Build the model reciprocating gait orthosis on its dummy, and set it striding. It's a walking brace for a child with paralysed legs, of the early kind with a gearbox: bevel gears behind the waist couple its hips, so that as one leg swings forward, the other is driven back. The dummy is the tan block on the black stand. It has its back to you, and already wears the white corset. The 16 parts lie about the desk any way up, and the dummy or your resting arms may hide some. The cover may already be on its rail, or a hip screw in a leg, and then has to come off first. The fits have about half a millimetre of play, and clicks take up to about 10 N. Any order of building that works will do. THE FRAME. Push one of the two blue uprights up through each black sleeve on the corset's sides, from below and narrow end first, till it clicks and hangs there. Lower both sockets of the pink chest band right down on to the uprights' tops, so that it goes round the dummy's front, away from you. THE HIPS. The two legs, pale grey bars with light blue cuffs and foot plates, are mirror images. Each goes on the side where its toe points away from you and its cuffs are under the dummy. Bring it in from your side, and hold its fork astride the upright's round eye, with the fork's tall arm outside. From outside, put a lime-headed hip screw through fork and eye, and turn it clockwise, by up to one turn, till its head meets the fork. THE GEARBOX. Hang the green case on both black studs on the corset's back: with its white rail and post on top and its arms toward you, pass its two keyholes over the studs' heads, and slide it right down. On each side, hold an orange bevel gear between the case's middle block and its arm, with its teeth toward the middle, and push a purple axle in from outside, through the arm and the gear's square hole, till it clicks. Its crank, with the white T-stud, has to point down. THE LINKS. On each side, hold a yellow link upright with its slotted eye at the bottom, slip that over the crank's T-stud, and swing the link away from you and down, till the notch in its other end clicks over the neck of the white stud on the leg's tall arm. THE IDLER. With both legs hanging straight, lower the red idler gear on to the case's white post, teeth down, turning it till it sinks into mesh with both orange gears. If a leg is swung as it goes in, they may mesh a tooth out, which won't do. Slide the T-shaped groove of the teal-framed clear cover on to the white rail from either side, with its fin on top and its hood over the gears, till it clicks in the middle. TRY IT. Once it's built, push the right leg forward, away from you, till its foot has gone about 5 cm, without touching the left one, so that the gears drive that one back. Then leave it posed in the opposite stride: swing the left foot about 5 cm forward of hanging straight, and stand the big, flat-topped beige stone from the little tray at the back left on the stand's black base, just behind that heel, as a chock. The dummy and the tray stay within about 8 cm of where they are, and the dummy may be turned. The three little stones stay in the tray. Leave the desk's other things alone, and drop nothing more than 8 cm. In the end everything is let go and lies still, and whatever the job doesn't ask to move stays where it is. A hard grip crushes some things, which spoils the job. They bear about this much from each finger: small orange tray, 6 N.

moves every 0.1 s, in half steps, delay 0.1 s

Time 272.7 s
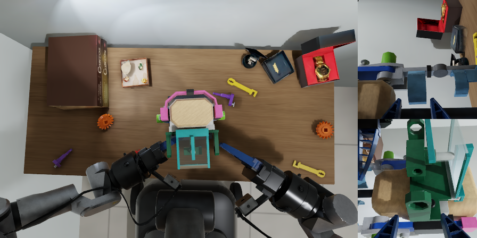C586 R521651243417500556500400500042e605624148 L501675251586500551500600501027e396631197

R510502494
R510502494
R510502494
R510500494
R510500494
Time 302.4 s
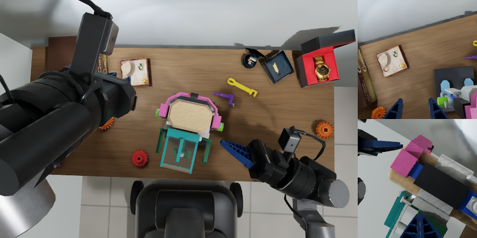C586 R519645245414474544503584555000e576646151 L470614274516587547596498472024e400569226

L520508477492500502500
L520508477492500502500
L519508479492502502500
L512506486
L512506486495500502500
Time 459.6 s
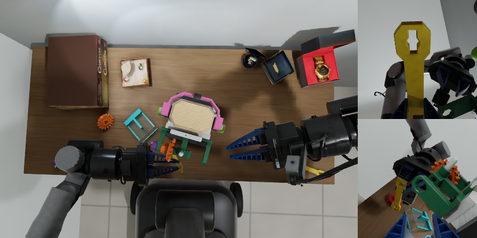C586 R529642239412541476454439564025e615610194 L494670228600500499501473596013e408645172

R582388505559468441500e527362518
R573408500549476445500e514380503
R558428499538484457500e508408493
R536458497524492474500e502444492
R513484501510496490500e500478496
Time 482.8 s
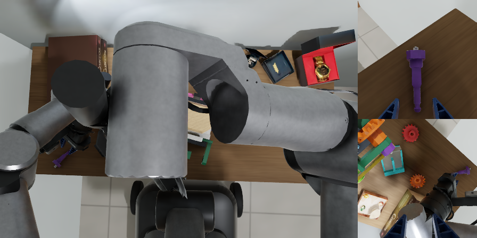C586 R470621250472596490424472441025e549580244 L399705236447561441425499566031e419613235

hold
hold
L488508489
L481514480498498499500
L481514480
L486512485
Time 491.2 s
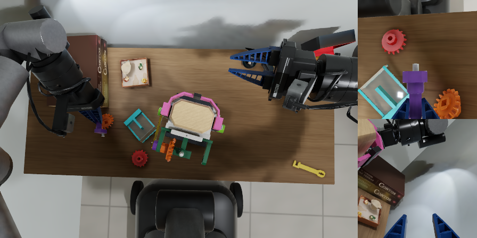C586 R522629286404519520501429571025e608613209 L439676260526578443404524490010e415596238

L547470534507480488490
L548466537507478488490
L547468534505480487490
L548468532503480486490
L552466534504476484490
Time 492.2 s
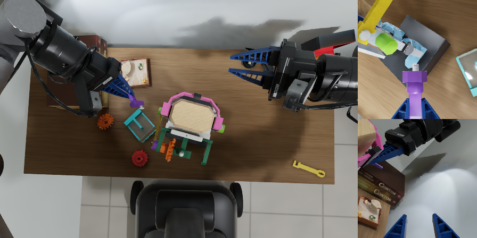C586 R522629286404519520501429571025e608613209 L466659277563570466423548458010e412591237

L551466527501480482490
L545472526502482485490
L546470524501482482490
L551468524499478481490
L542474519500482484490
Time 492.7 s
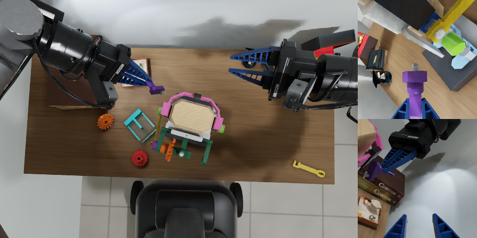C586 R522629286404519520501429571025e608613209 L479651284579558480441560445011e409592236

L543472517500482484490
L552468522498478478490
L539474516498484483490
L538478515498482483490
L551470520498478478490
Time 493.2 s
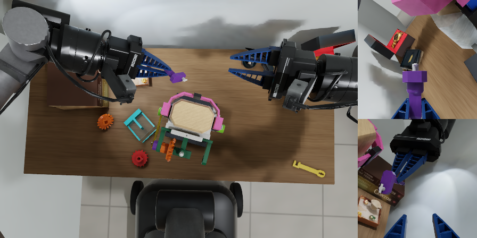C586 R522629286404519520501429571025e608613209 L491644289589544494462567437011e406594233

L538480510497486485490
L533482507499486486490e489526487
L538480510498482483490e488534484
L536480505498486483490
L521490503499492490490
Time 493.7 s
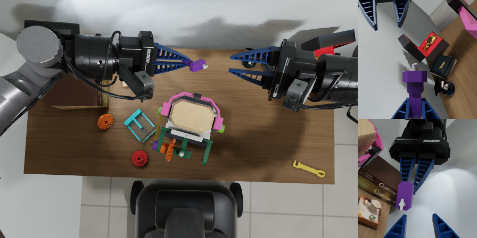C586 R522629286404519520501429571025e608613209 L501638292595530507482571431011e403599230

L517492503499492490490
L519490504499492490490
L519492499499494490490
L515492502499494493490
L512496500500494496490
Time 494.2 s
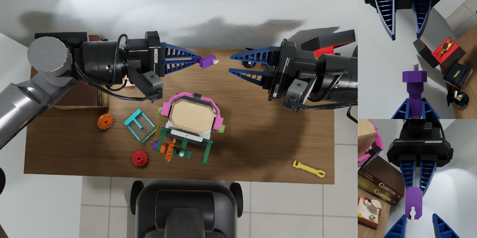C586 R522629286404519520501429571025e608613209 L505636292597523512492571430011e403603229

L512494500500496496490e499522493
L509496500498496495490e500524491
L508496502499496493490
L509496500500496496490
L506496501
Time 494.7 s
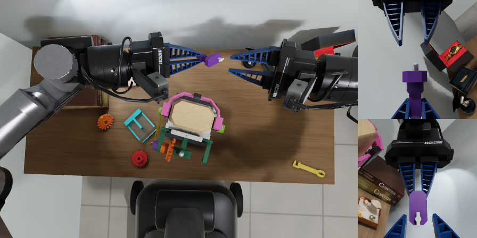C586 R522629286404519520501429571025e608613209 L508635293597519516498571430011e403606228

hold
hold
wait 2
R492502502500500500508
R485504503500500500508
R480504503499500502505
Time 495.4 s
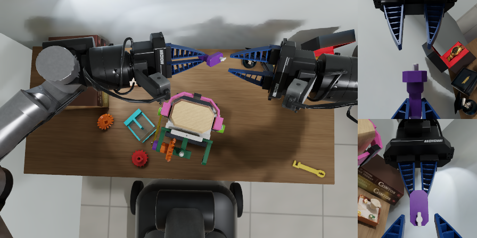C586 R521629287404519520501429571033e608612209 L508634293597518516498571430011e403606228

R481502501
R484502500e502486508
R486502501e504482509
R490506501
R490502501
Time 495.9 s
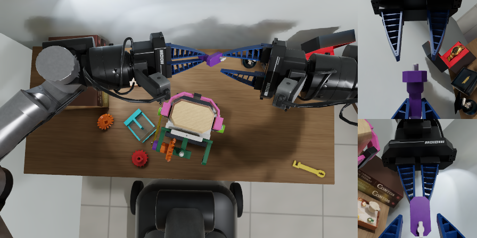C586 R518630287404518520501429571034e608612211 L508634293597518516498571430011e403606228

R490502501
R487502502
R486502501
R487502502e501488507
R488502500e503484506
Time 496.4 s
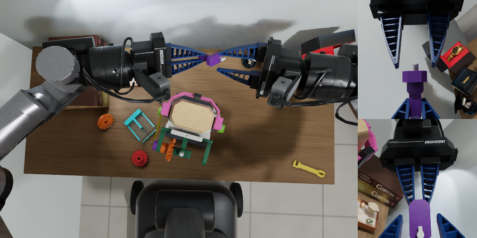C586 R515630288404518520502429571034e607611212 L508634293597518516498571430011e403606228

R491504500
R490502501
R488500500
R487500502
R491502500
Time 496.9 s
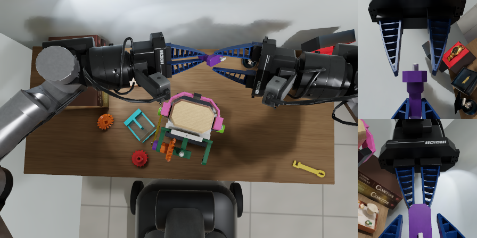C586 R513631289404518520501429571034e607610213 L508634293597518516498571430011e403606228

R494502499
Re503492502
R498502499500500500475e503492502
R500500500500500500475
R498498499500500500487
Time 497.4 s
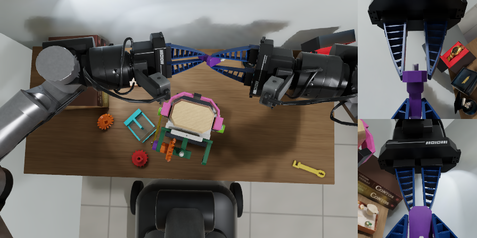C586 R513631289404518521502429571021e607609214 L508634293597518516498571430011e403606228

R498500499500500500488
R498500499500500500488
R498500499500500500488
hold
hold
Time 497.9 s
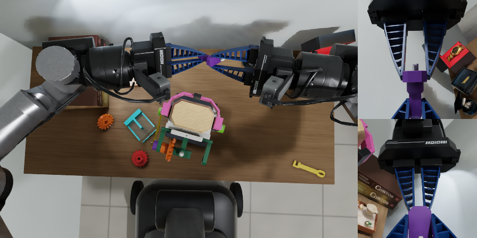C586 R513631289404518521502429571021e607609214 L508635293597518516498571430010e403606228

hold
hold
L500500500500500500514
L500500500500500500513
L500500500500500500510
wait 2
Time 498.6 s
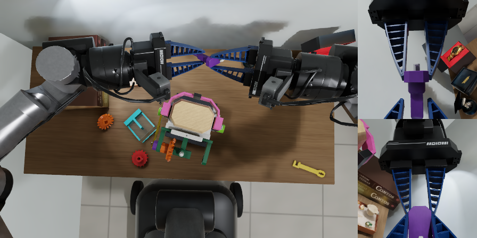C586 R513631288404518520501429571021e607609214 L508635293597518516498571430022e402606227

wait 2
L473496494
L446490490
L432494482507504504540
L435498472515510506540
L446506465520516509540
L454514463525520512522
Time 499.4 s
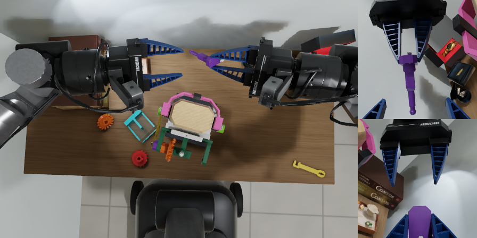C586 R513631288404518520502429571021e607609214 L494633287597521511491577437068e395603222

L459516463527522513510
L460516466527520513500
L461518467528520511500
L461520467528522511500
L462520469527522513500
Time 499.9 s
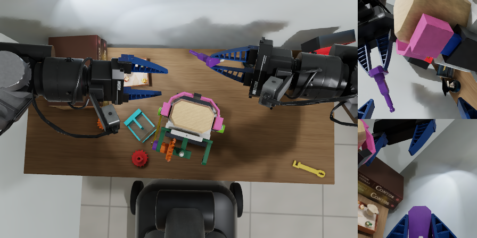C586 R513631288404518520502429571021e607609214 L484638277595530498471589464077e392601218

L463520472527522513500
L465522473528522511500e491502488
L465524473528520511500e492502486
L466524474528520511500
L466526474527522513500
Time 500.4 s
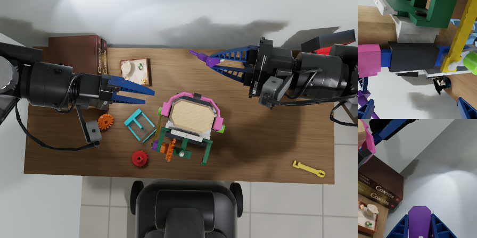C586 R513631288404518521502429571021e607609214 L476643270590543489457590496077e390600216

L467526477525524512500
L469526478525524512500
L469528482527522513500
L469528482527524513500
L469530482525524512500
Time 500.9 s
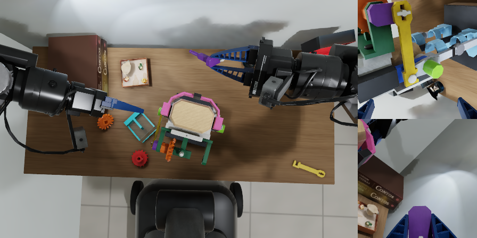C586 R513631288404518521502429571021e607609214 L468651264581556482449582528077e388599214

L470530483525524512500
L472532484525524512500
L471532486525526512500
L470534488523526513500
L472534489523524513500
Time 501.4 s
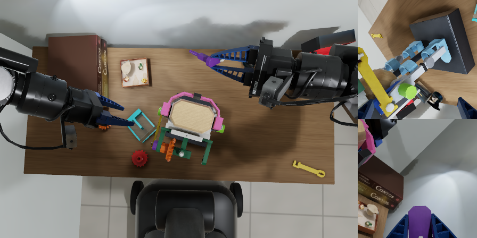C586 R513631288404518521502429571021e607609214 L460659261570569480451566558077e388598213

L474534490524526514500
L474534492524526514500
L475534495523526513500
L473536494522526515500
L475536495522526515500
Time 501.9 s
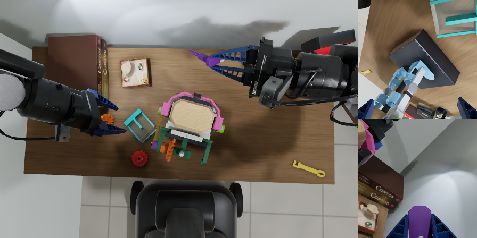C586 R513631288404518521502429571021e607609214 L454668259555581482462545581077e387597213

L474536497522526515500
L476536498522526515500
L476536498521528516500
L476536498521528516500
L477536501519528515500
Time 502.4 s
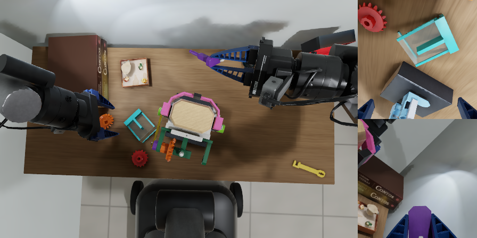C586 R513631288404518521502429571021e607609214 L448677259539591487480522595077e387597212

L475536500519528515500
L478536499519528515500
L479536497518528517500
L475536500517528519500e498514495
L478534499518528517500e499516493
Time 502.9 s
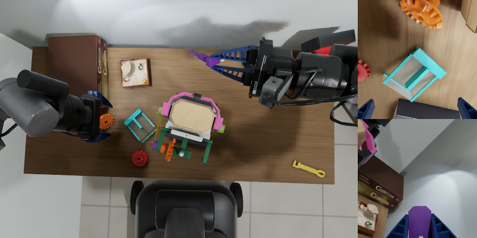C586 R513631288404518521502429571021e607609214 L441687260522598496503503600077e387598212

L480534498518528517500
L479534497517528519500
L478534494517528519500
L490520494508516509500
L491516492507514508500
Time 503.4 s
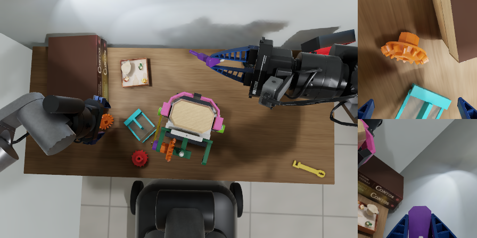C586 R513631288404518521502429571021e607609214 L436694259508599507526491596077e386601210

L485520498511518513500
L485522494509518512500
L494512494503510506500
L495510493503508506500
L493510496505508507500
